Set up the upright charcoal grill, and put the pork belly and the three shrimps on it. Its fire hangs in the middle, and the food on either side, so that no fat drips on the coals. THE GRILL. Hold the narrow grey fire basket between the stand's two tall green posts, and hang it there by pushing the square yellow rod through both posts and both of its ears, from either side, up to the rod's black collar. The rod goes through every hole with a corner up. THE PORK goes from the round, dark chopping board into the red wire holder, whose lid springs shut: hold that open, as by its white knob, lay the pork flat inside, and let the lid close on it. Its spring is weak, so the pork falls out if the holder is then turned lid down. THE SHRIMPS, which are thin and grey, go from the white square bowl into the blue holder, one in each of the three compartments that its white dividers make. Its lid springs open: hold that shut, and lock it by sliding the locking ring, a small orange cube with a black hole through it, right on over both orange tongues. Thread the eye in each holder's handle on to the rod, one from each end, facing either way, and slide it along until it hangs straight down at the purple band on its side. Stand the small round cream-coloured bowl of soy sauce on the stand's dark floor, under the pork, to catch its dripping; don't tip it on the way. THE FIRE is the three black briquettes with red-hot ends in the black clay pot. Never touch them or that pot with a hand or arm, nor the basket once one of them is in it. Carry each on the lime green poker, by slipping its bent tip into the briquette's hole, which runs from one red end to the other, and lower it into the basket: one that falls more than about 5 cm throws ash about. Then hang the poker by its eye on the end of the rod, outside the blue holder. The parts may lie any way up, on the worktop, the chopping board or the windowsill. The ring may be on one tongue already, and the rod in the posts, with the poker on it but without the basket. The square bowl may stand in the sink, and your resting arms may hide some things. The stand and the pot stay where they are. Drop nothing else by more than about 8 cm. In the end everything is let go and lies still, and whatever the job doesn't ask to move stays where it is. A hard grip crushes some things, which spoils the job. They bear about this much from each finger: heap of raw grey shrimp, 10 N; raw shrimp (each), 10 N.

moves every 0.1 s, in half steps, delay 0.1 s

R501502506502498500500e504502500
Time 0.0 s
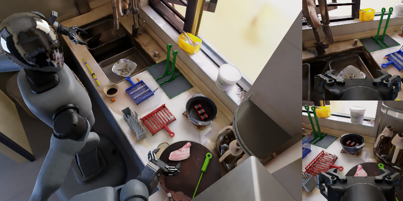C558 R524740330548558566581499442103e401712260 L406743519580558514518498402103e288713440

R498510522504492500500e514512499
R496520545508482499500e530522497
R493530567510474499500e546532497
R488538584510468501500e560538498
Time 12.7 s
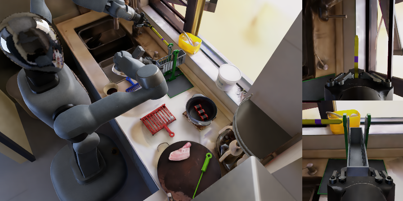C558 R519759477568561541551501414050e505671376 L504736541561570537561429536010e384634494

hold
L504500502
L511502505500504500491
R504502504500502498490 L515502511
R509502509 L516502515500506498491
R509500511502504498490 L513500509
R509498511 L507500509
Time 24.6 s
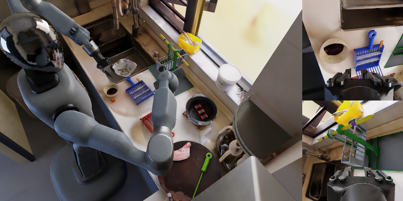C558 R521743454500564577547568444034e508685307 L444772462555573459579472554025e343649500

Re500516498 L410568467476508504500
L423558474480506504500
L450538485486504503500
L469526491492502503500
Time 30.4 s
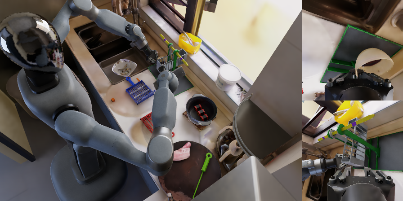C558 R521743454500564577547568444034e508687307 L521788498560574470556488582006e406675508

L506518497
L506510497
L506502497
L502502496
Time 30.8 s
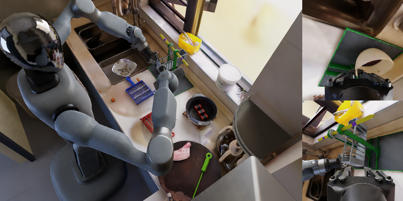C558 R521743454500564577547568444034e508687307 L522792498561573470556488582006e408678507

L502502496500498500521
L500502496500498500521
L499500492498500500517
L501498494498500500506
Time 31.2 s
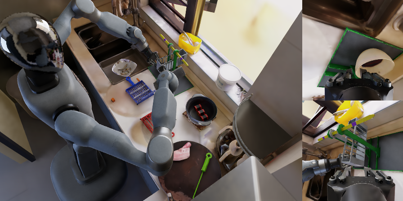C558 R521743454500564577547568444034e508687307 L522792498561573470555488582022e408678507

hold
hold
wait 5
L492488505
L487474507
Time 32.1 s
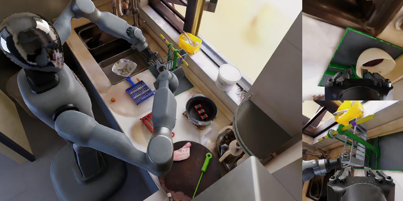C558 R521743454500564577547568444034e508687307 L522792497561573470555488583026e407678508

L474458517
L462452518500496502500
L429490533499468508500
L404530540497444512500
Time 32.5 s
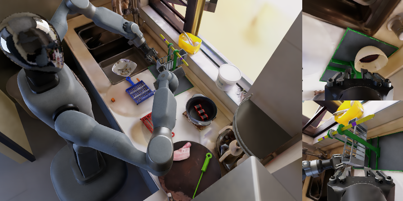C558 R521743454500564577547568444034e508687307 L517784502562574474550488586026e400673509

L376560531494440519500
L380556526494442517500
L382552530494444517500
L378556528492446519500
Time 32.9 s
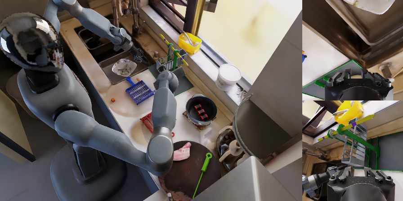C558 R521743454500564577547568444034e508687307 L495794512560580500509494599026e383672513

L384560528494450519500
L386566526494452517500
L387576517491454513500
L389582513491456511500
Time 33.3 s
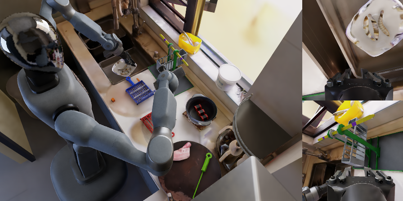C558 R521743454500564577547568444034e508687307 L472806519547587516472497596026e373676515

L404576510491464509500
L420566508493470507500
L447544509496480504500
L462530506498486504500
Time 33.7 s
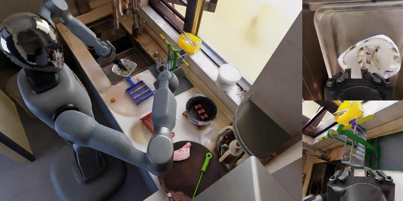C558 R521743454500564577547568444034e508687307 L455819521538590521450500587026e369681516

L484512506500492502500
L494504503
hold
hold
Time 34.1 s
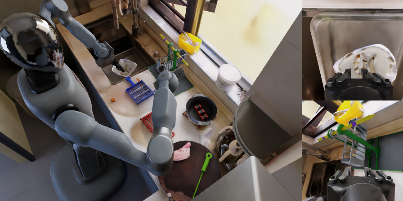C558 R521743454500564577547568444034e508687307 L451822521535591523446500584026e369683516

hold
L505508508
L511518511
L519528512
L524534516
L520534516
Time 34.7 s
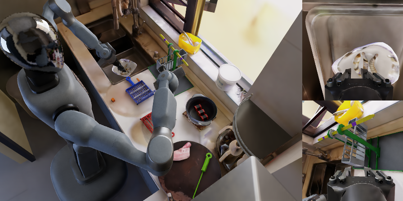C558 R521743454500564577547568444034e508687307 L454826523535591523446500584026e374685516

L511534513
L505532506
L500528502
L500520502
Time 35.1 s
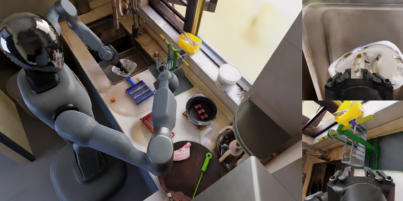C558 R521743454500564577547568444034e508687307 L457832525535591523446500584026e379688516

L500514502
L502506500
hold
L500500498500500500495
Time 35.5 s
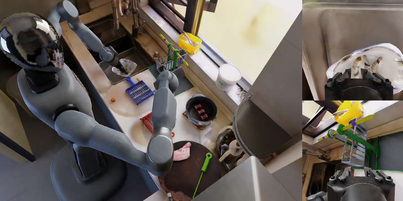C558 R521743454500564577547568444034e508687307 L456834525535591523446500584026e381690516

L500500498500500500495
L500500498500500500494
L500500500500500500494
L500500500500500500494
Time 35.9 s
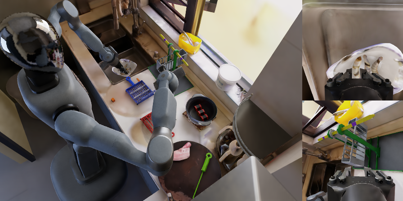C558 R521743454500564577547568444034e508687307 L457834525535591523446500584020e381690516

L500500500500500500495
hold
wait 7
L500486500
L500470500
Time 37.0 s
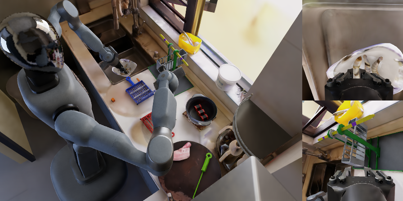C558 R521743454500564577547568444034e508687307 L457834525535591523446500584016e380689516

L505442491
L510422483
L530402455498500496500
L542394433498498496500
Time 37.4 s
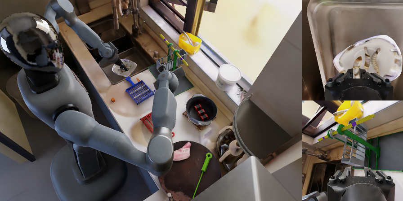C558 R521743454500564577547568444034e508687307 L458821523535591524445499584016e376683516

L552394414497500494500
L553396412497502494500
L547408405495502494500
L548416399495504494500
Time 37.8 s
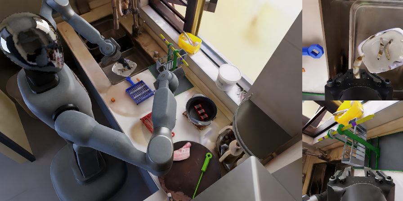C558 R521743454500564577547568444034e508687307 L467801508537590523444502583016e375675515

L543432387493506493500e520488496
L542440381491508491500e524496498
L535456372487510491500
L535462368487510491500
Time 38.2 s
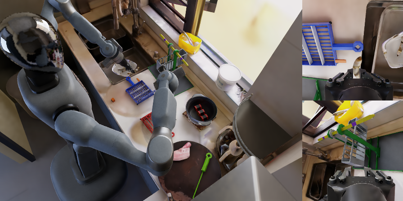C558 R521743454500564577547568444034e508687307 L476788485543589516447510584016e380672514

L535484372489508493500
L539502373489506495500
L537530386492504497500
L540544397494502497500
